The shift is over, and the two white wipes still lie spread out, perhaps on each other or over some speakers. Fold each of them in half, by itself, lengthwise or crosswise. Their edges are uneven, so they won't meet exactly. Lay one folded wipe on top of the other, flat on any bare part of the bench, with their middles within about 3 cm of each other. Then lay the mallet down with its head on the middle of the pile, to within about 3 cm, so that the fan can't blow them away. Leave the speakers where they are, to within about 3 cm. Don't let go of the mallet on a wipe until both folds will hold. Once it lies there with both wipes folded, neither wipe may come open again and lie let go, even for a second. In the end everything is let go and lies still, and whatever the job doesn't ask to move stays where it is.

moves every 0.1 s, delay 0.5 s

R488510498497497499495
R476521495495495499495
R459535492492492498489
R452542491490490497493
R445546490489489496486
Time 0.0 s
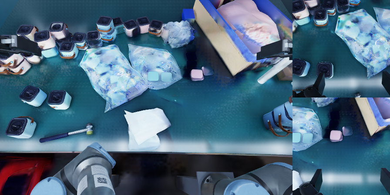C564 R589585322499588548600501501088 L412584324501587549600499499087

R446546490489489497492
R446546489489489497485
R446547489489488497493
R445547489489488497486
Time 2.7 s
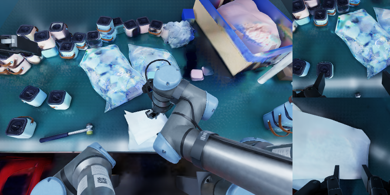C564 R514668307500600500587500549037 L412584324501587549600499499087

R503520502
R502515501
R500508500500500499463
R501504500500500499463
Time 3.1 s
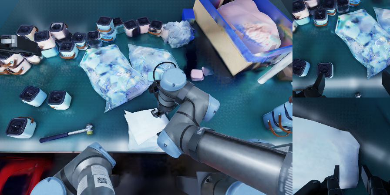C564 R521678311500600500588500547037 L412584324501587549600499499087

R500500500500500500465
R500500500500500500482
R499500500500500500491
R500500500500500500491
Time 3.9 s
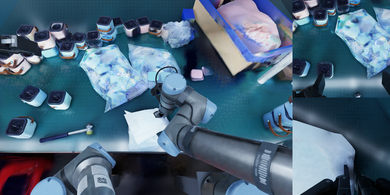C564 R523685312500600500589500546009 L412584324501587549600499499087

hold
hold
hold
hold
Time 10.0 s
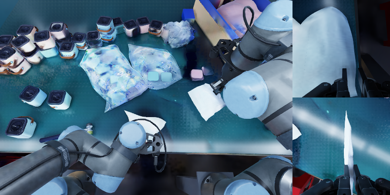C564 R568629317500600500589500546009 L489687271500600500492500400014

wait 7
L500485503500501504492
L501470505501501508492
L503452513501504511492
L505447517500505512492
L508445526497507511492
L509447529496507511492
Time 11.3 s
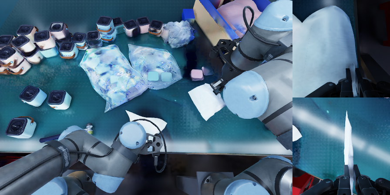C564 R568629317500600500589500546009 L489686271499600500492499400008

L511453536494508509492
L512456540493509508492
L515465546492509505492
L516470550491509505492
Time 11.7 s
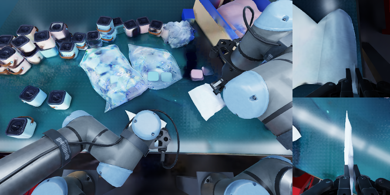C564 R568629317500600500589500546009 L490670276486599500487498401008

L518482554491509503492
L518490556490510502492
L516510552490510500492
L515523548489510498492
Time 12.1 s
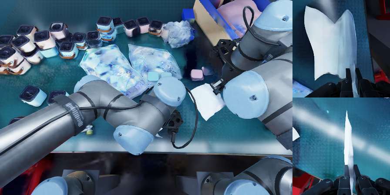C564 R568629317500600500589500546009 L495653289475597494478488403008

L510542531489508496492
L507550519488507495492
L500555499489505495492
L496554489490505495492
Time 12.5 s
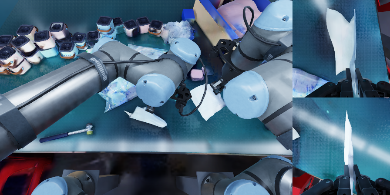C564 R568629317500600500589500546009 L501647308470595486467476409008

L493546482492503495492
L493540482493502496492
L495532487496500497492
L496528492
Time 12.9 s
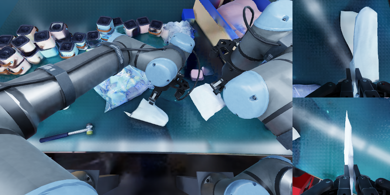C564 R568629317500600500589500546009 L505661319473593476456466417008

L498516498
L498507499
hold
hold
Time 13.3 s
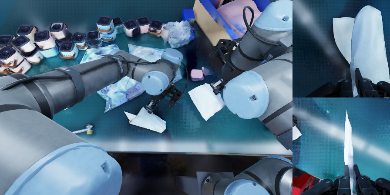C564 R568629317500600500589500546009 L503677313477592468451460422008

hold
hold
hold
hold
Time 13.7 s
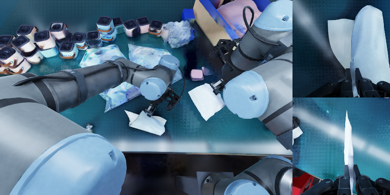C564 R568629317500600500589500546009 L503683312478592467451460422008

hold
hold
L500500500499500500528
L500500500499500500528
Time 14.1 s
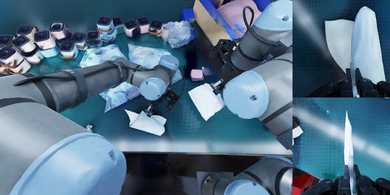C564 R568629317500600500589500546009 L503683312478592467451460422008

L500500500500500500528
L501500501500500499517
L500500500500500500505
hold
hold
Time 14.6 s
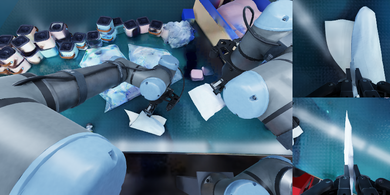C564 R568629317500600500589500546009 L502683312478592466451460423014

hold
hold
hold
hold
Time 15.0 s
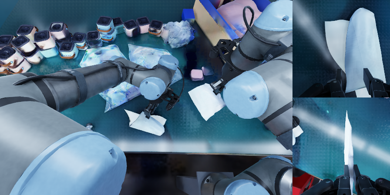C564 R568629317500600500589500546009 L502683312479592466451460423037

hold
L502485502
L503470505
L495451505501499499500
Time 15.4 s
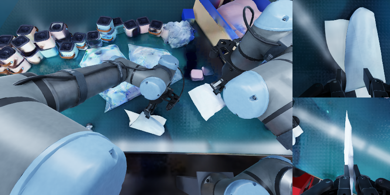C564 R568629317500600500589500546009 L502683312478592466451460423037

L484444503502497499500
L459454495506490499500
L442470489509483499500
R485501500501494499492 L428485482510480499500
